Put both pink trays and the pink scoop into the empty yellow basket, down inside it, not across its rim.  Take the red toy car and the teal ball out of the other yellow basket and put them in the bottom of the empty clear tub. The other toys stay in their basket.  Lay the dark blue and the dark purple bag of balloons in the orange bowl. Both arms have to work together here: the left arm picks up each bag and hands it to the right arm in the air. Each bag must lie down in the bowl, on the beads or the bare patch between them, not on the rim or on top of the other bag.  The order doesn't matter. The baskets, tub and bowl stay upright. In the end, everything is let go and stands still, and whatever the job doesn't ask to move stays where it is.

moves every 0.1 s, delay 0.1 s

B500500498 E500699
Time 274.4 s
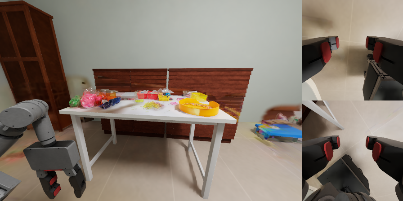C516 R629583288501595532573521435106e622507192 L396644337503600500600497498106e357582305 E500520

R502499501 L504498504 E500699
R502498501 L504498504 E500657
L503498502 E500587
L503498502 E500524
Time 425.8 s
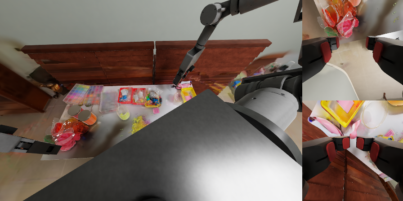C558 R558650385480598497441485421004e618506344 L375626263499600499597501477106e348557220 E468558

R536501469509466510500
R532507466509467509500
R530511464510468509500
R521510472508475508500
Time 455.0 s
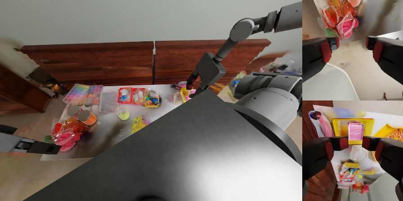C558 R579656367481598496514499401023e644515329 L375626263499600499597501477106e348557220 E468558

hold
hold
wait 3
R499512501
R498523501500501500490
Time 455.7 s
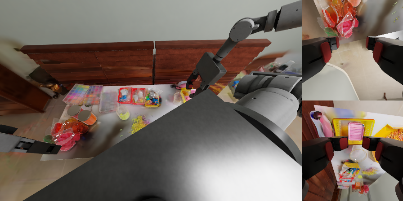C558 R578656367481598497514500401023e643514330 L375626263499600499597501477106e348557220 E468558

R498526499
R499525500
R500521500
R501519499
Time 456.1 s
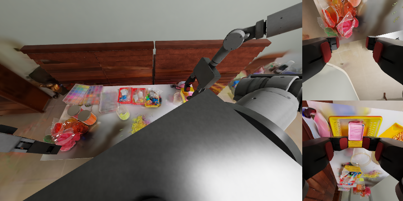C558 R577665368480598497513500401023e639514334 L375626263499600499597501477106e348557220 E468558

R500511500e491498507
R500503500e494497503
hold
hold
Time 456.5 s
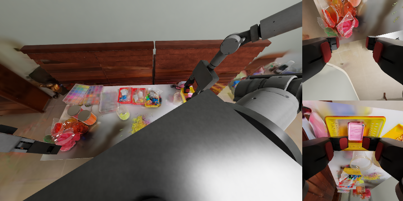C558 R577669368481598497513500401023e636514337 L375626263499600499597501477106e348557220 E468558

hold
R500500499500501500514
R500501498500501500509
R501500498500500500529
R500500499500500500529
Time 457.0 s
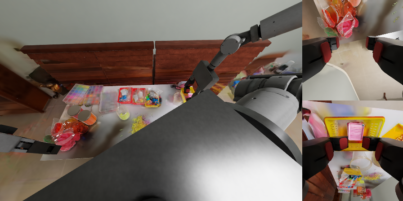C558 R578670367481598497512499401032e636514337 L375626263499600499597501477106e348557220 E468558

R500500499500500500523
R500500499500500500536
R500500499500500500509
R500500499500500500513
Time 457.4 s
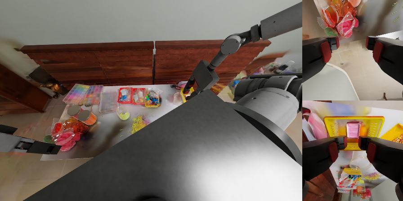C558 R578670367481598497512499401064e637514337 L375626263499600499597501477106e348557220 E468558

R501496499
R501492500500500500515
R501479501
R502468501
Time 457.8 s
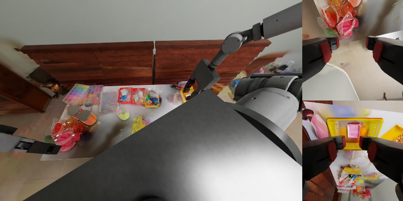C558 R579667367482598497513500401059e638513335 L375626263499600499597501477106e348557220 E468558

R498458503501494500515e504487482
R494453505503487499500e497482486
R476466513505478498496
R460482519505472497478
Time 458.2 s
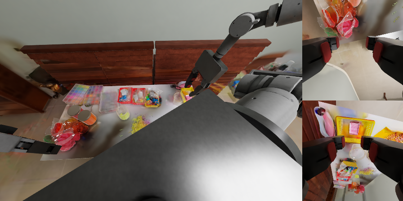C558 R576650369483598497527502404061e637508331 L375626263499600499597501477106e348557220 E468558

R450495520504469496480
R446500521504468496500
R444505520504467496482
R444507519504467495480
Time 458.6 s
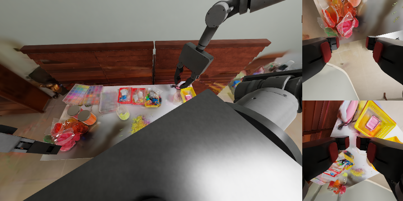C558 R555647379488599498566507426017e615503343 L375626263499600499597501477106e348557220 E468558

R443510515503470496496
R442513512502473496500
R442517509501475496500e433520516
R441519507501475497500
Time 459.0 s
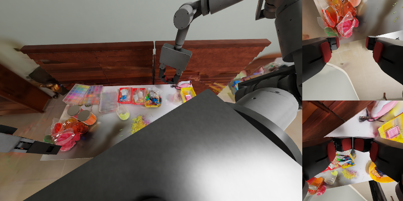C558 R531651386495600500592505460001e588507354 L374626263499600499597501477106e348557220 E468558

R445518505501477497500
R450517505501479497500
R463513504500484497500
R474510502500489498500
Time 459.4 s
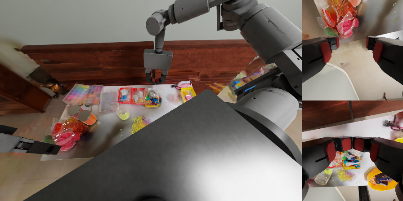C558 R509657389498600500600502491001e565518357 L374626263499600499597501478106e348557220 E468558

R487506501500494499500
R497502500
hold
hold
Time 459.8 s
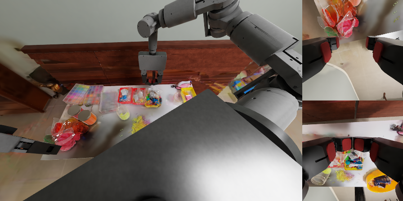C558 R503659389500600499600500499001e558523356 L374626263499600499597501477106e348557220 E468558

hold
R500511501
R500522501
R501525499500499500500
R501523498
R500517495
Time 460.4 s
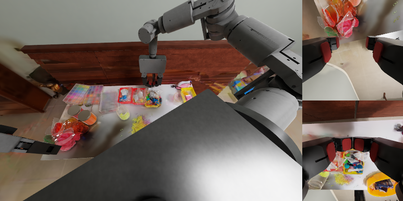C558 R503667389500600499600500499001e557526357 L374626263499600499597501477106e348557220 E468558

R500511492
R500505490
R500501489
R500500489
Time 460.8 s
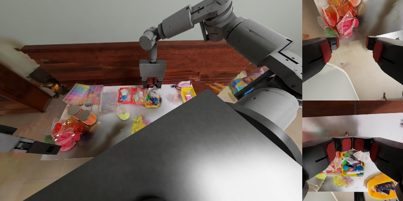C558 R504672384500600499600500500001e557527358 L374626263499600499597501477106e348557220 E468558

R500500489
R500495492
R500489496
R500479499
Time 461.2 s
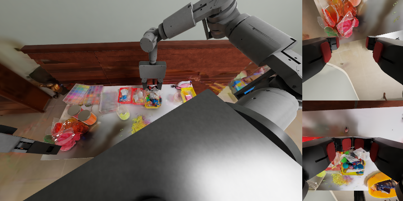C558 R504670381500600499600500500001e557524357 L374626263499600499597501477106e348557220 E468558

R500472501
R500464497
R500459492
R499469481502499500522e504469483
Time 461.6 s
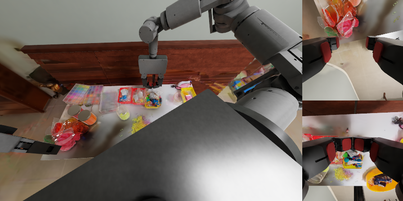C558 R504658381500600500600500500001e560517354 L374626263499600499597501477106e348557220 E468558

R499482471504499500522e501468479
R500491463504500500540
R499494462504500500518
R498495461505499500534
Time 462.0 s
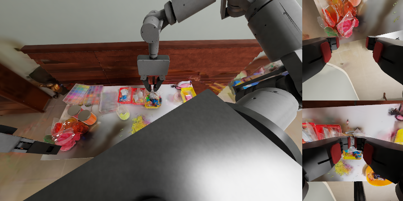C558 R504651367500600504600500500042e561505346 L374626263499600499597501477106e348557220 E468558

R498496460505500500530
R499496460504500500528
R499496460504499500530
R499496466504499500521e486481463
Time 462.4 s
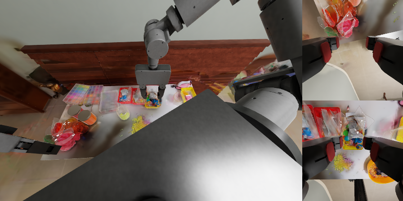C558 R504649350500600510600500500092e556495334 L374626263499600499597501477106e348557220 E468558

R498496472503500500515e487485466
R500498486502501500505
R500500497
hold
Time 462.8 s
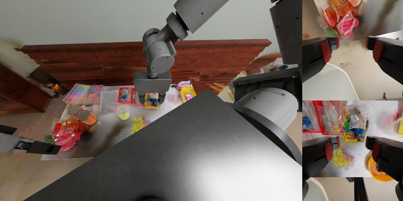C558 R503648341500599514600500501106e552490323 L374626263499600499597501477106e348557220 E468558

hold
hold
R495503499491500504500
R489506498482500509500
R485510499475502512500
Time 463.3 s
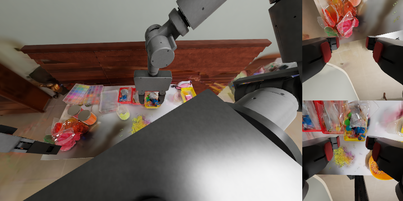C558 R501649341496600505600504501106e557494331 L374626263499600499597501477106e348557220 E468558

R484512498471502513500
R491516499481502509500
R498520498492501503500
R499514504499500501500
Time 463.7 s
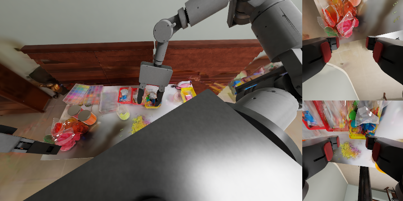C558 R497654341482595476598517495106e574511356 L374626263499600499597501477106e348557220 E468558

R499508511502500501500
R500505513503500500500
R500503515504500500500
R500502516507500500500
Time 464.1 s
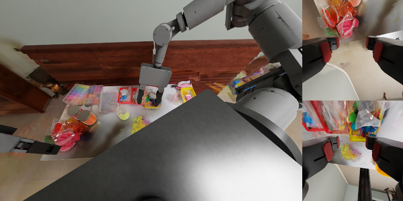C558 R496657344481596477598518496106e573513356 L374626263499600499597501477106e348557220 E468558

R499502515510500500500
R499501515509500500500e489484486
R499501517506500500500
R499500516504500500500
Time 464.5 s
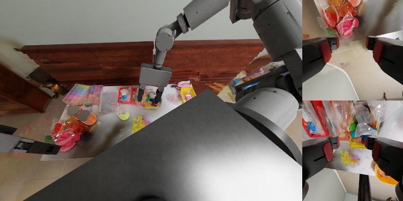C558 R496658349481597488598519498106e571508353 L374626263499600499597501477106e348557220 E468558

R500500515
R500493511502500500500
R500487508
R506484490508500496500
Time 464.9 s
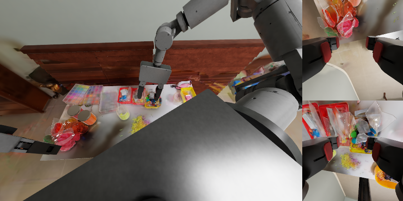C558 R496657356481598492598519499106e569506350 L374626263499600499597501477106e348557220 E468558

R509483473514500492500
R508487470515499491500
R507491478513499492500e459472434
R504496488507499496500
